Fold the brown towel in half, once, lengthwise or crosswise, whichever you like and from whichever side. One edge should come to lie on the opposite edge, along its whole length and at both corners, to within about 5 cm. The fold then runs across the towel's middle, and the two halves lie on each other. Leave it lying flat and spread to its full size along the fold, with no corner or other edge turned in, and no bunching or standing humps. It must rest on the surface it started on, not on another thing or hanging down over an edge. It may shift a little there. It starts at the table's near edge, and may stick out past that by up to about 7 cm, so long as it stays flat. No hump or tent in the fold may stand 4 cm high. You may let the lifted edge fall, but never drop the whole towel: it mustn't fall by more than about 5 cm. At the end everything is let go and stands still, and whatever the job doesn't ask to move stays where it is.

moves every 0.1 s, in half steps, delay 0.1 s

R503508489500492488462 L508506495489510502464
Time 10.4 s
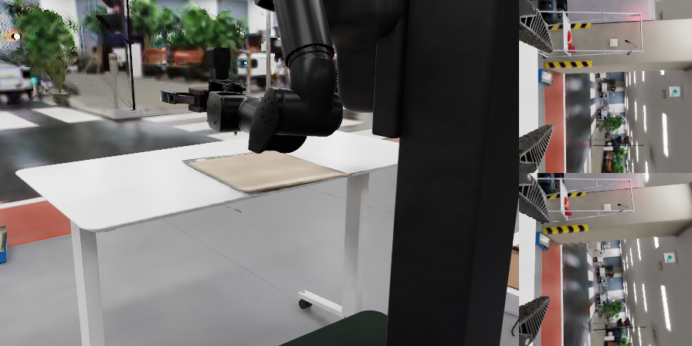C514 R536534673429494570570508571095e638530561 L440537606437495578578503563094e517532476

R505514478499484479462 L519512488479518504463
R511518465499476468466e584452539 L527514479468526506467e437454431
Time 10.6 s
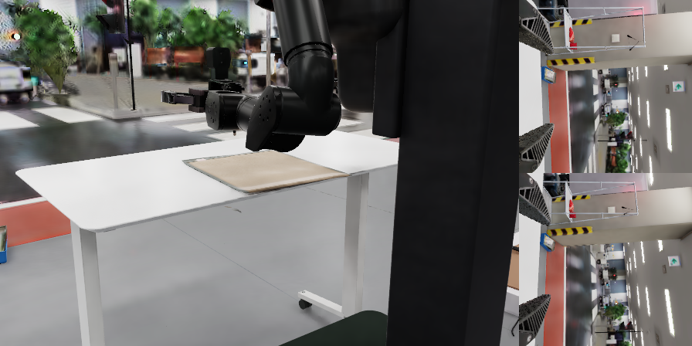C514 R536535672426498567567505574085e641528563 L442538605441499581581506559086e515531473

R513526457499472461478e592440548 L534520476461534506479e424444425
R514528451498470456493 L539520476456538509494
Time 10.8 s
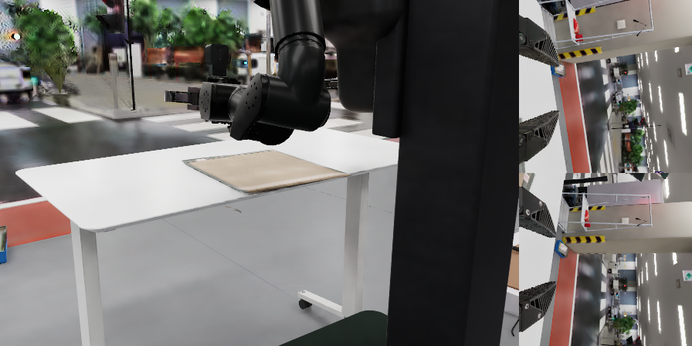C514 R537538668421508560561498580060e648524566 L445541603450508586586514549061e509526467

R515530448498470456500 L537520472459536509500
R515526448499468458500 L540520473459536509500
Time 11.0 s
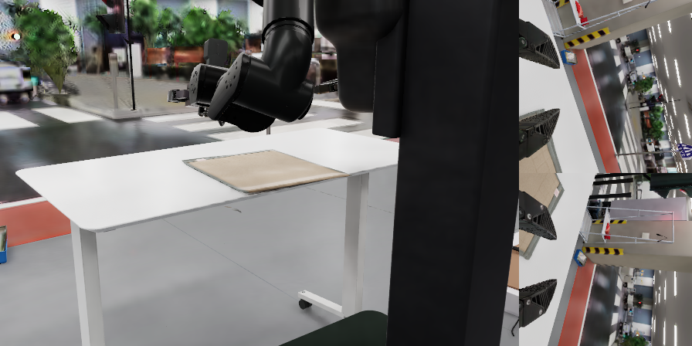C514 R538542663417521552551490586057e656517572 L449544601462521590591523534059e501520461

R516530447499468458500 L540526470458536508500
R516532447499468458500 L541524472458536508500
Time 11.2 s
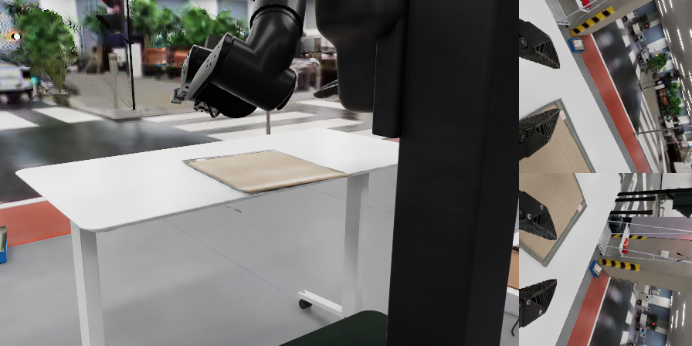C514 R540545658416534542539484591057e661512577 L454547598473535590594529517059e494515457

R515534445498468459500 L540528470459536509500
R516536443498470459500 L543528471460536508500
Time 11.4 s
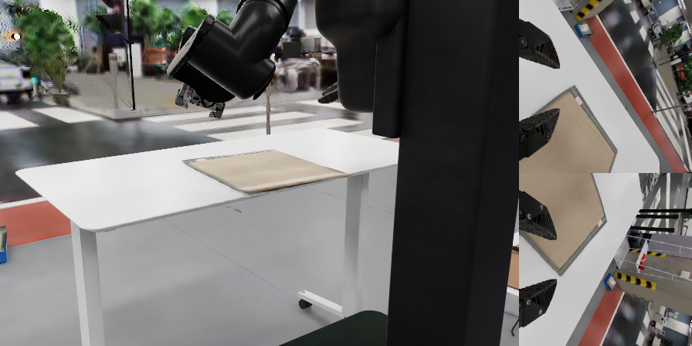C514 R542549652418547532526480595057e665507583 L458551595483548586594533500059e486510456

R518538442499470458500 L546534468458536508500
R514540437499468458500 L547534470458536508500
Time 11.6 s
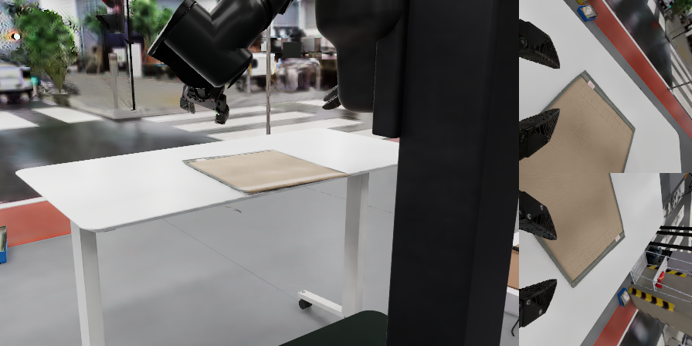C514 R544554647423560523513478597057e667502591 L463555591493561579593534483059e477505457

R514540437498466459500 L550534471460538508500
R514542432498466459500 L552540467459538507500
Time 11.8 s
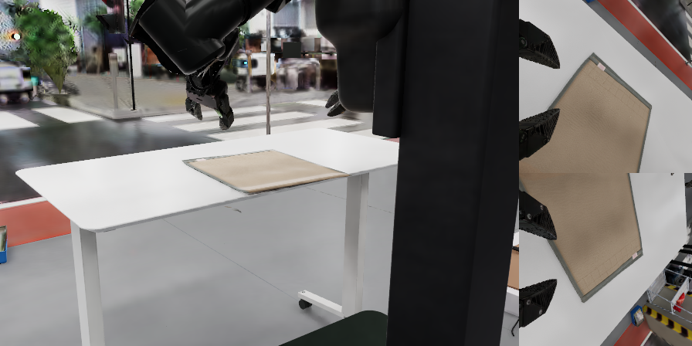C514 R546558640432571515498478598057e666498601 L467559587501572569588532466059e466500461

R517546433499468458500 L556546465458538508500
R518550427499468458500 L558550464459538509500
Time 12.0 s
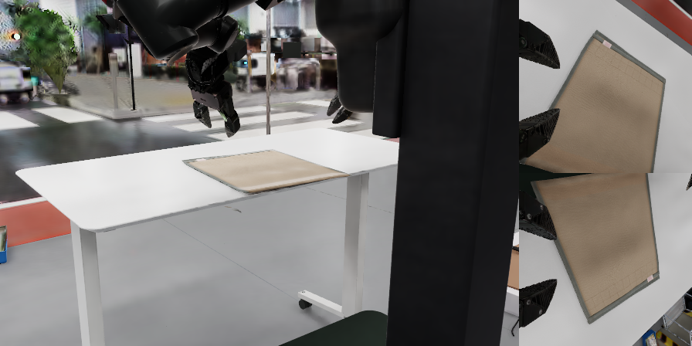C514 R548564633442581507484481597057e663495612 L473564583508582557582527450059e457496468

R519554424498466459500 L564554460458538508500
R518562413497464457500 L572564453455540507500
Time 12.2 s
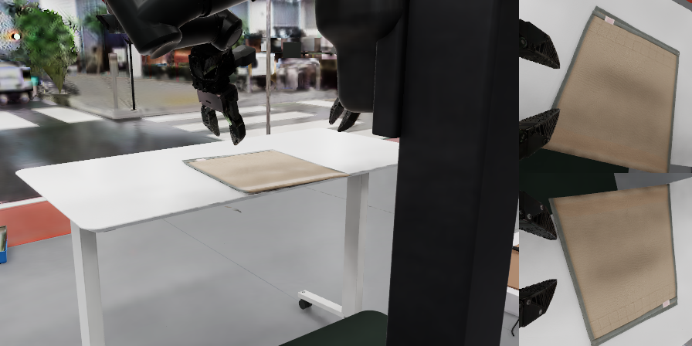C514 R551569627454589501473485595057e656495622 L477568580511589545575522438059e451496476

R522572399496464455500e375562572 L585574447452544507500e470544625
R523570401496466460500e381548563 L579572445457540506500e476536616
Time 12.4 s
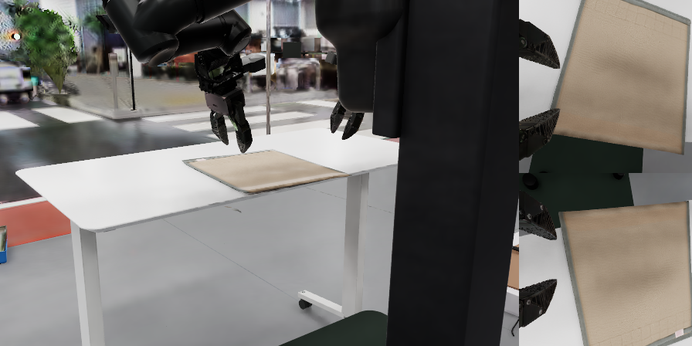C514 R552574621465594497463489592057e648500627 L483573576514593533568515428059e449499484

R526564413499470465500e390518565 L569570447462534507500e483528608
R520546445501480478500 L550552459474522504500e492520574
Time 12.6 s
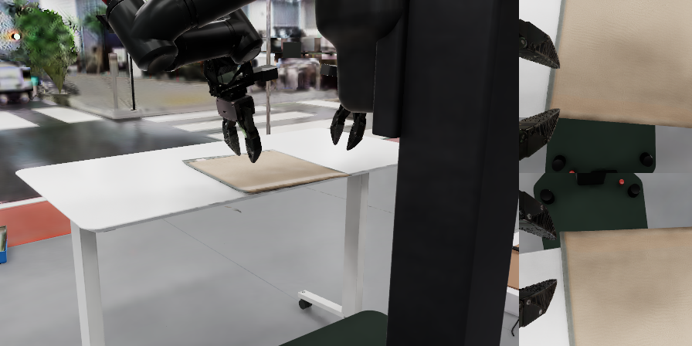C514 R554580611477597491453497588057e639504633 L490580572515597519559506420059e447503494

R511528479504490488500 L526532474488512503500
R503514493503496493500e464490522 L505512490
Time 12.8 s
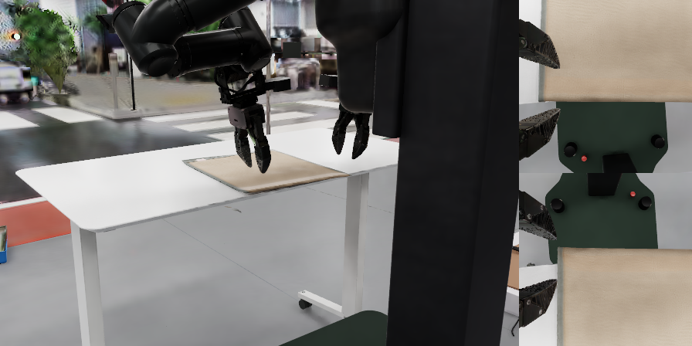C514 R556584606483598490448500585057e631503637 L495584568515598511553501415059e446505501

R498502504e484492512 L502504496
R495498508
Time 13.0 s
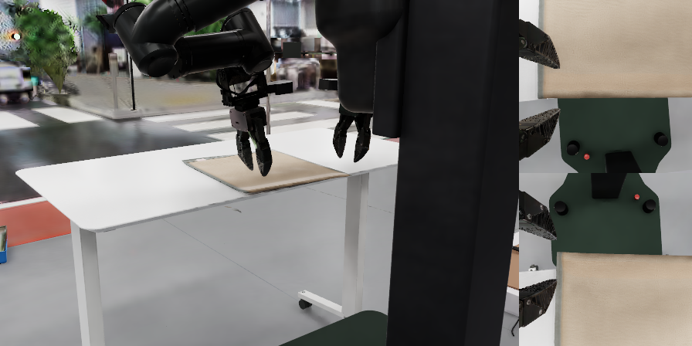C514 R557585605485598491447500585057e628503639 L496585567515598509552500415059e446505501

hold
hold
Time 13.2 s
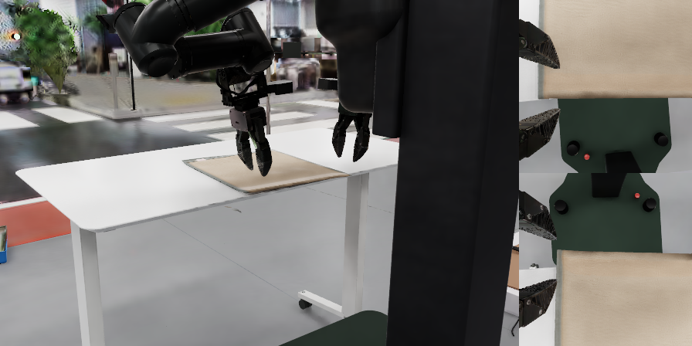C514 R557585605485598491447500585057e628503639 L496585567515598509552500415059e446505501

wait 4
R494520487 L489520486
R487538472500502500500 L480538472
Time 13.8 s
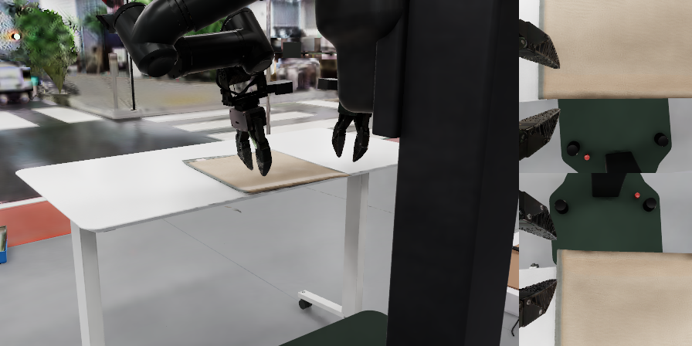C514 R556586605485598492447499585057e627503639 L495586567515598510552501415059e446505500

R496540472 L483538473
R502530485 L494528487
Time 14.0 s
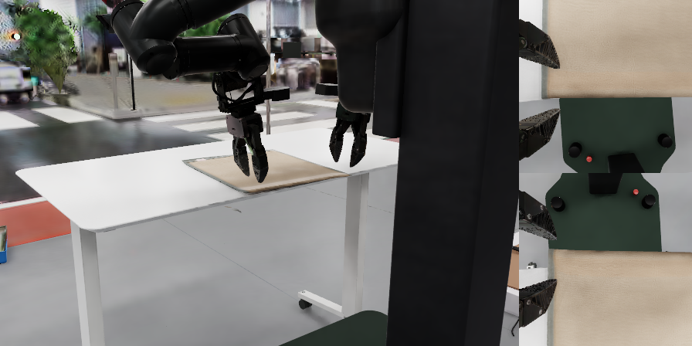C514 R554589603485598492448499585057e625506638 L493590565514599510552501415059e446504497

R502516496499500498460 L501514497499500498460
R502506496499500498460e497492507 L501506497499500498460
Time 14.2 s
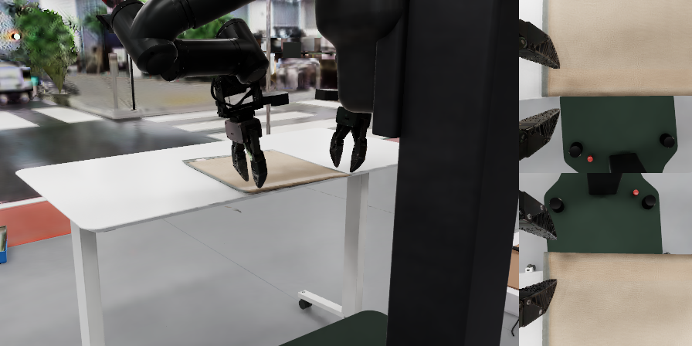C514 R555592602485599492448500585054e625507638 L493592564514599509552500415055e447504496

R499500498500500500460e499492506 L500500500500500500460
R499500503501500502467 L499500498500500500467
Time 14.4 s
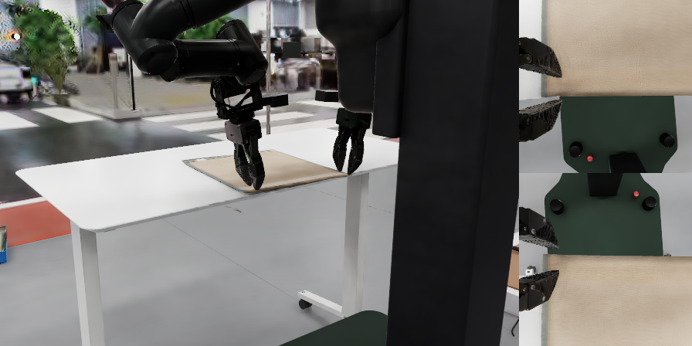C514 R555592602486599491448500585026e624506638 L493592564515598509552500415028e447504496

R498500501499500503480 L502500499500500500479
R500500500500500500490 L500500500500500500489
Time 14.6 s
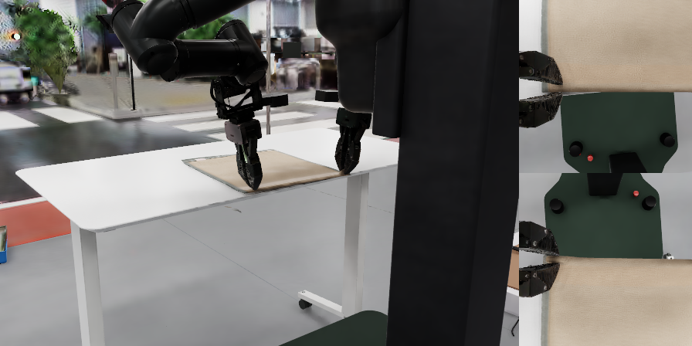C514 R555592602485599491448500585009e624506639 L493592564515598509552500415010e447504496

R500500500500500500491 L500500500500500500493
R499500498500500500491 L500500500500500500493
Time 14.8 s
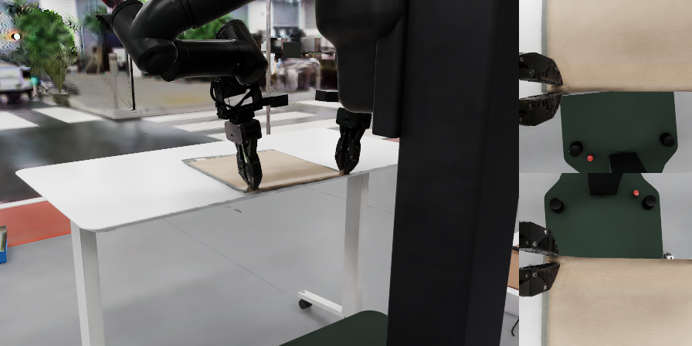C514 R555592602485599491448500585009e624506639 L493592564515598509552500415009e447504496

R499500498498500501491 L500500500500500500493
hold
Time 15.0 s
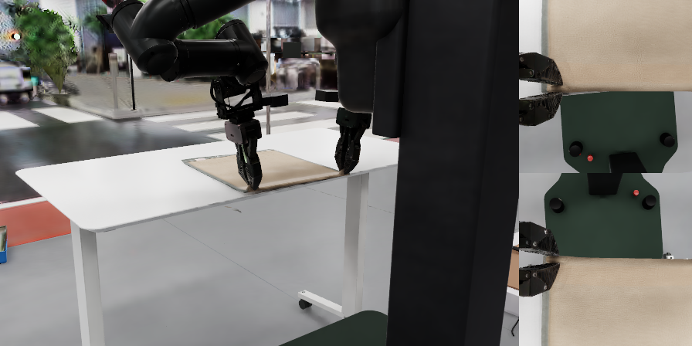C514 R555592602485599491448500585009e625506639 L493592564515598509552500415009e447504496

hold
hold
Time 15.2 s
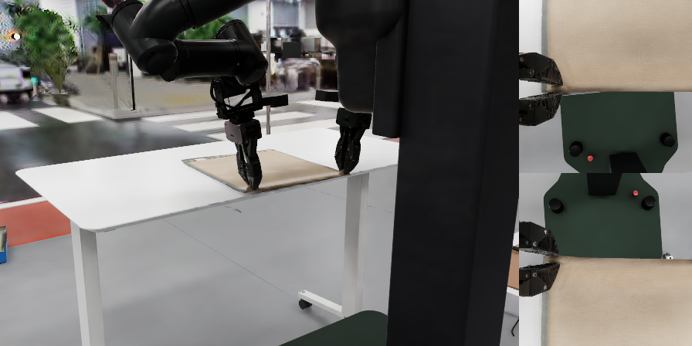C514 R555592602485598491448500585009e625505639 L493592564515599509552500415009e447504496

hold
R500482500 L500482500
R500466500503500501491 L499466503503500501493
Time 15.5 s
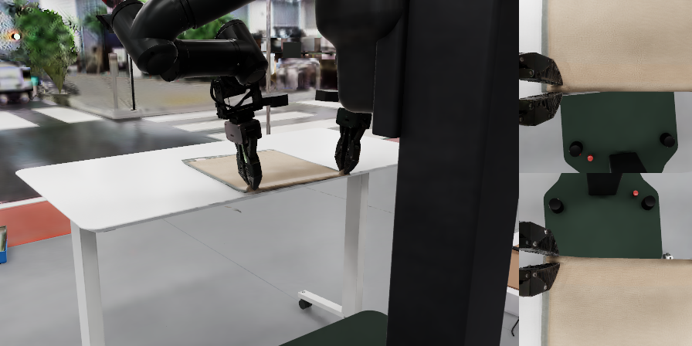C514 R555592602485598491448500585009e625505639 L493592564515599509552500415009e447503495

R494440509 L495438510
R489422516504500502491 L491420515504500502493
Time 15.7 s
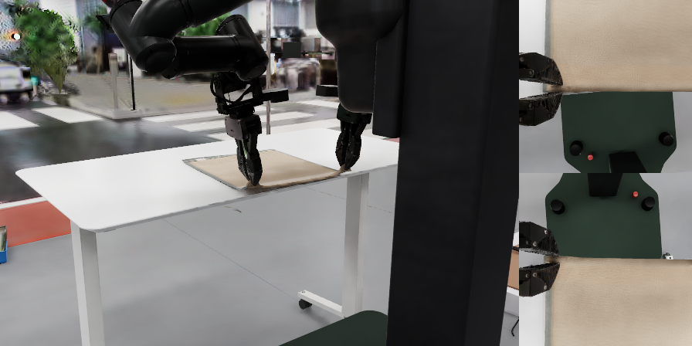C514 R555588601485599491448500585009e624504640 L493588563515598509552500415009e446502496

R474402542508500505491 L478398537508500505493
R468394554509500506491 L473388550510502505493
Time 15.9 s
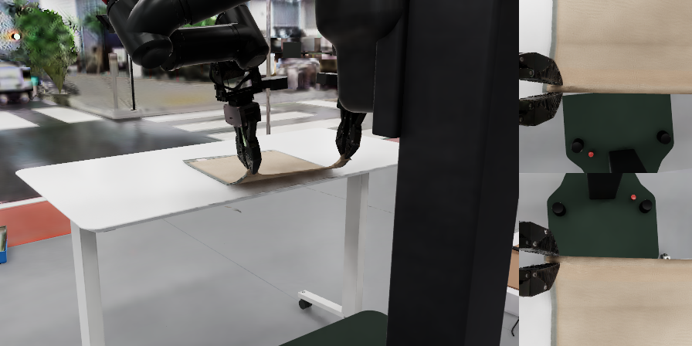C514 R555579602485598491448499585009e621499644 L492580565514599509553500415009e444500497

R454396574511502507491 L463390568510502505492
R450402581510502505491e478402537 L458398576509500504493
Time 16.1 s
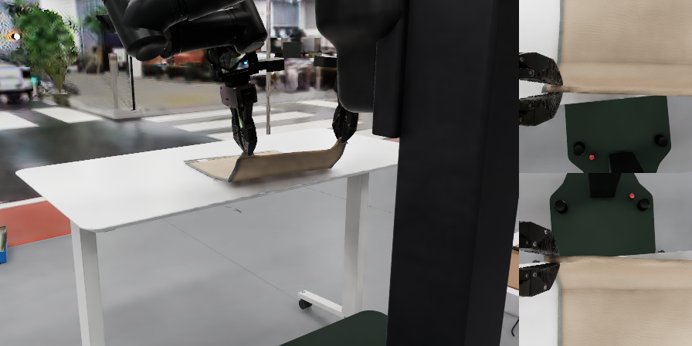C514 R552569607484598493448497585009e618492648 L489569569513599511552503415009e442496501

R444414592509500506491 L448412590510500505493
R440424597509500506491 L442422596509500506493
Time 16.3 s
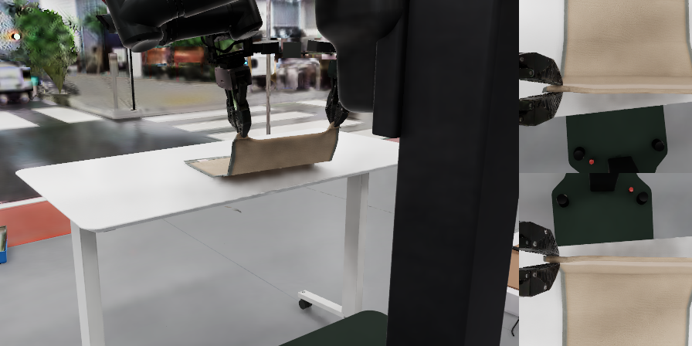C514 R547560615483598496448495585009e615483651 L485560577512598514552505415009e440492505

R451444580508502505491 L451446580507500503492
R461464562505502504491 L461464565505498504493
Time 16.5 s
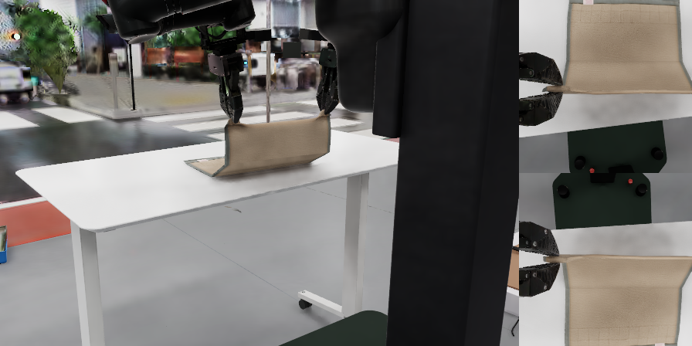C514 R541553624481598498448491585009e615477653 L480553585511598516552508415009e438489510

R483486530e502466503 L480484532
R496494509e501476502 L493492511
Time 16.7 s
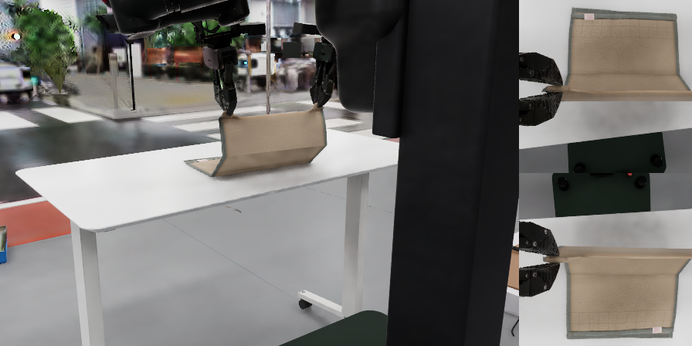C514 R538550629480598499448490585009e615473653 L476550591509598517552510415009e438487513

hold
hold
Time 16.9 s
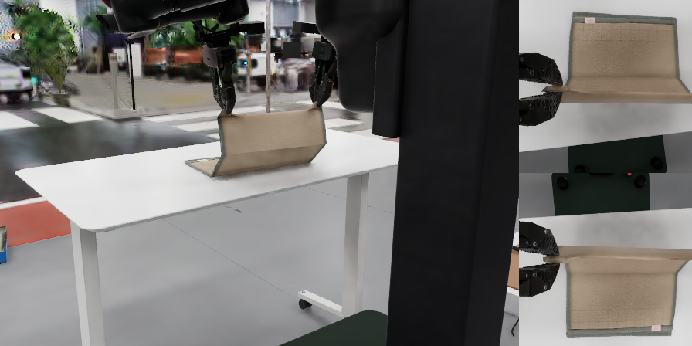C514 R538550629480598499448490585009e615471653 L476550591509598518552510415009e438487513

hold
hold
R487494527 L485492526
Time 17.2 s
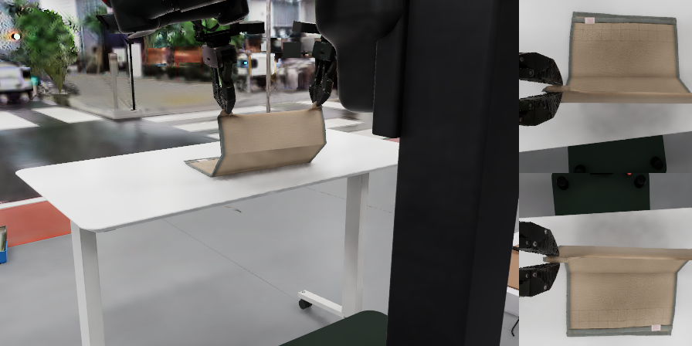C514 R538550629480598499448490585009e615471653 L476550591509598518552510415009e438487514

R469486552503500501491 L470486550503502501493
R451486580507500503491 L448486582506500501493
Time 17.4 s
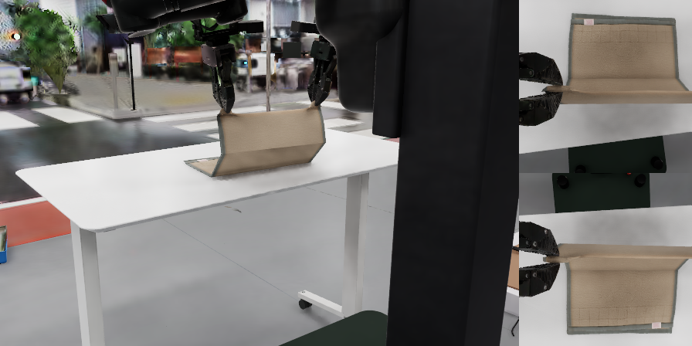C514 R536549633480598500448489585009e615470653 L474549594509598518551510415009e438486515

R440490597507500503491e482454505 L437490599506498501492
R440506604e474462504 L432502609507498503492
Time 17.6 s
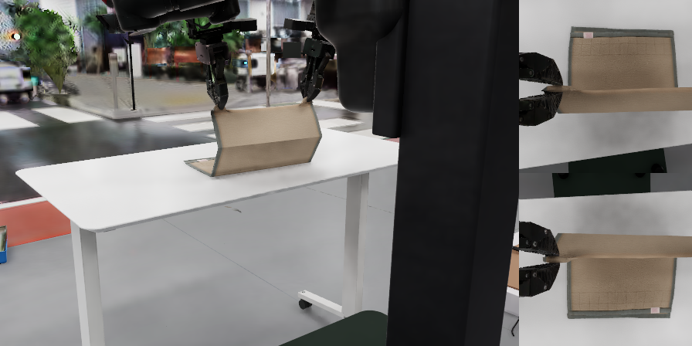C514 R530548641478598502448487585009e614466654 L469548603509598519551512415009e438486518

R438516608506500501491 L433514608505498504492
R441538601506500501491 L436534604505498504492
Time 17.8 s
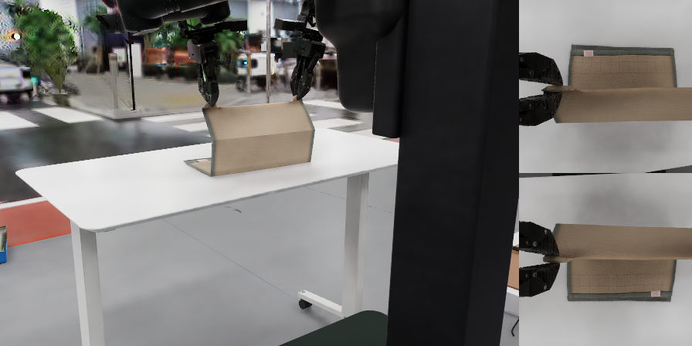C514 R524548652477597504448485584009e611463654 L462548614508597521551515415009e438486524

R443550597504502502491 L438548600505498504492
R448568587504502502491 L442566588504500502492
